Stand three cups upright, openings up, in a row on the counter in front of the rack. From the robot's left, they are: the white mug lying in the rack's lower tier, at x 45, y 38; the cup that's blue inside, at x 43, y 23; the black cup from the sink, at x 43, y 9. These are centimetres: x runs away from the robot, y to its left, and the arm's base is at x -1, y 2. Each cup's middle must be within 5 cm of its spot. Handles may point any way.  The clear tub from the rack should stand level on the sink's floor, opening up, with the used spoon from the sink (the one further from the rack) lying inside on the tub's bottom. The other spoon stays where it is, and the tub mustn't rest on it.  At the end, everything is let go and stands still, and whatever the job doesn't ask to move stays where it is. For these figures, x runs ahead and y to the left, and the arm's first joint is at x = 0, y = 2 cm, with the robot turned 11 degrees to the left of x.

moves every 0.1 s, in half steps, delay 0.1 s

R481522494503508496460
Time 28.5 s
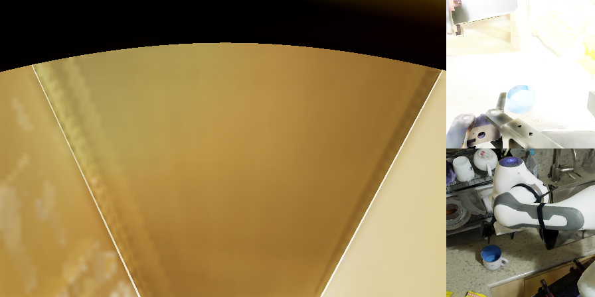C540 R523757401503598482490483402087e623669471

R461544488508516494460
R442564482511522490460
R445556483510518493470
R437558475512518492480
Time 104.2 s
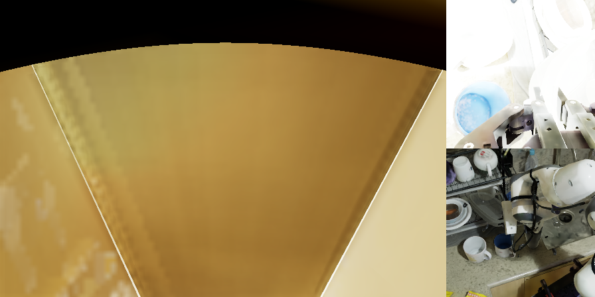C540 R477789421443570458418447523017e587665461

R526482554516458501490
R522482558514450502490
R520482559512446501490
R518482556508444503490
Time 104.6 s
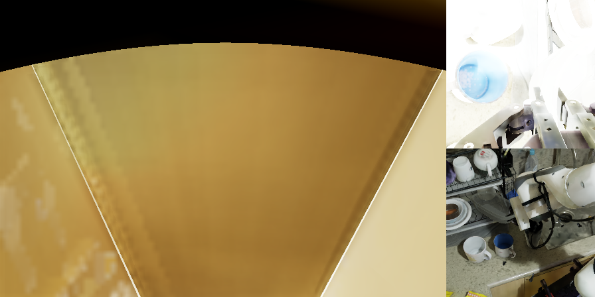C540 R479786431450574454417445502017e594665464

R515484553506442504490
R511486550502442504490
R508488547501442506490
R499486552497440508490
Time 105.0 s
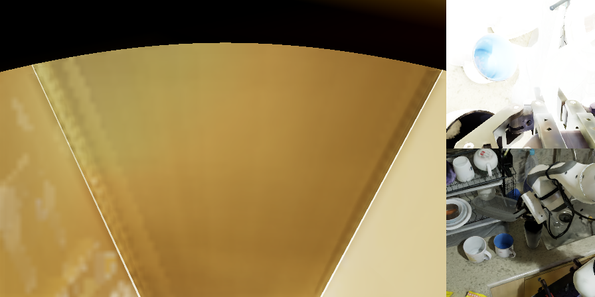C540 R481783439463574444420444479017e597664467

R491486555498440510490
R489490572496440511490
R489498586496442511490
R485506570496456506490
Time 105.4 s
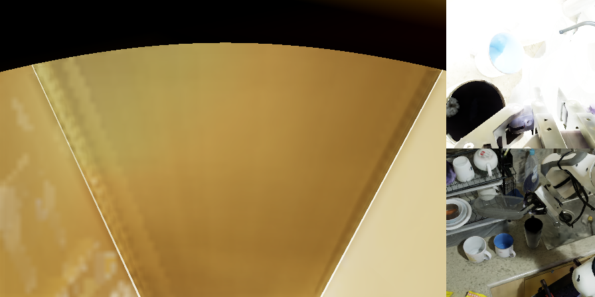C540 R483778447476571434431440460017e595664470

R485512574496462506490
R488514579496462506490
R491512591495462509490
R490512576496470506490
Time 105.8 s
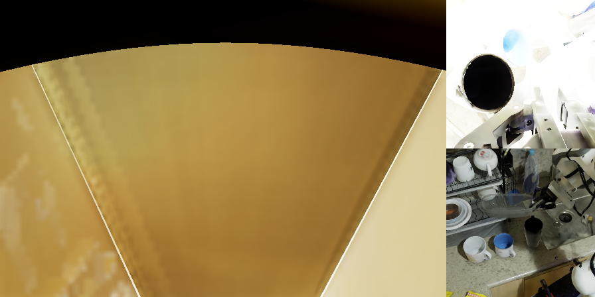C540 R484777458485569429441436450017e588665473

R491512582496474506490
R492514584498474505490
R494514597498472505490
R493514581498476505490
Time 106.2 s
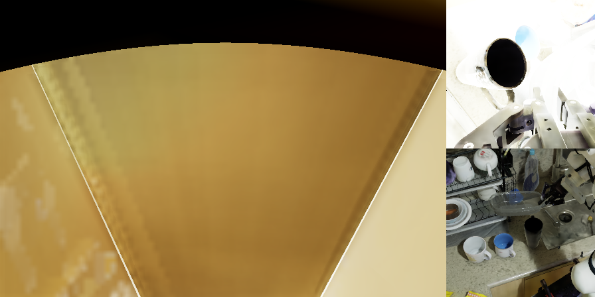C540 R484777469489567427449433446017e582666476

R493516586498478505490
R495520589498480505490
R497520599498478505490
R497520584497482504490
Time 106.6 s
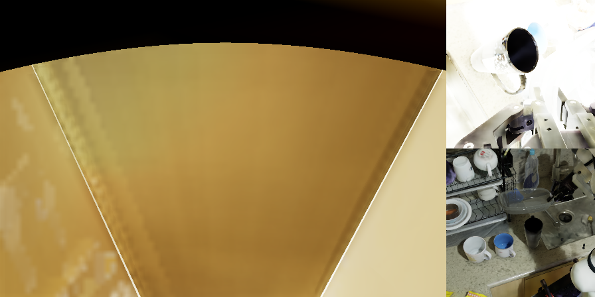C540 R485777481492566426455431444017e577667479

R496522587497482504490
R496526591498482505490
R496528600498480505490
R497526584498482505490
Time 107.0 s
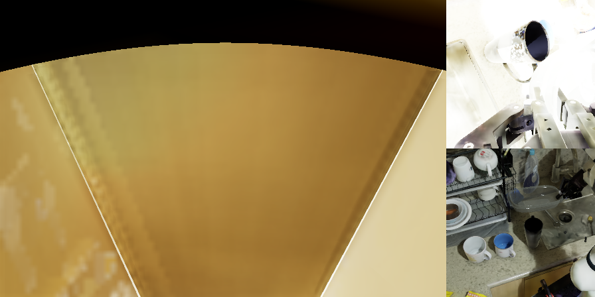C540 R485777493493566425460429442017e572670482

R497530589498484505490
R497534590498484505490
R498536601498482505490
R499534585497484504490
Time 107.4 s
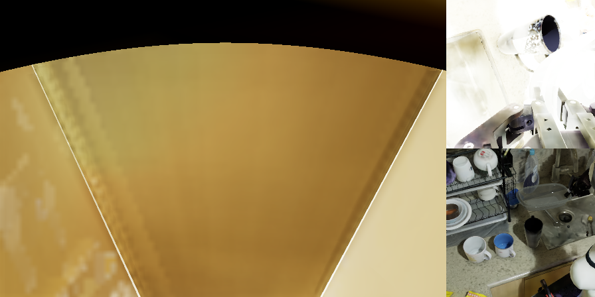C540 R485779504493565425464428441017e566673487

R497542586498484505490
R498548588498482505490
R500554596499482507490
R499548580498484505490
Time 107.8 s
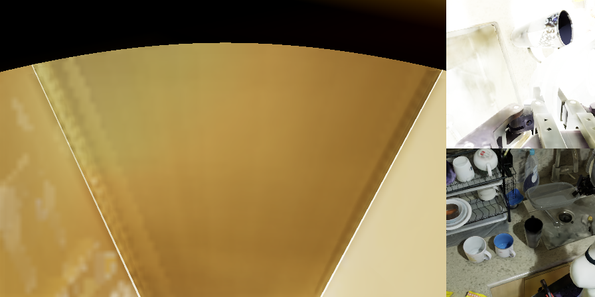C540 R486783516493565424468427440017e560677492

R499560576498482505490
R498570574498480505490
R499580576499478507490
R499570563498482505490
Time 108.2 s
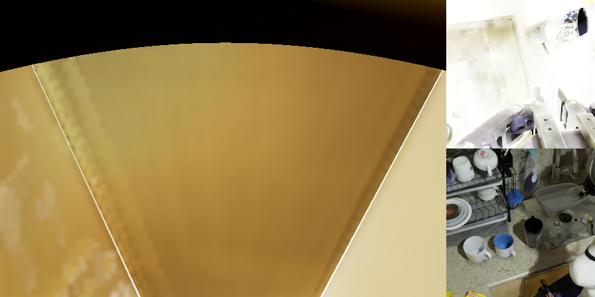C540 R486789526493566425473426438017e555682498

R499582552500480504490
R498592541500476504490
R498604537501474506490
R496590529501478506490
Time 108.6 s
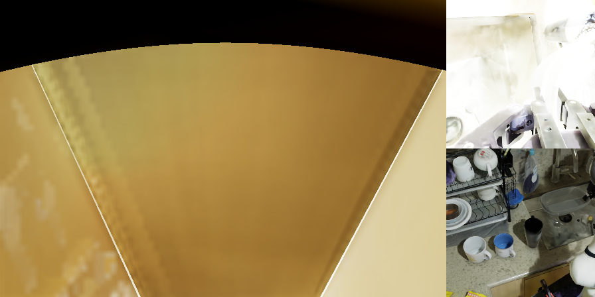C540 R487798532496566425478427436017e549689502

R496600524503476505490
R496606520504474505490
R494610516504472505490
R493598512503474505490
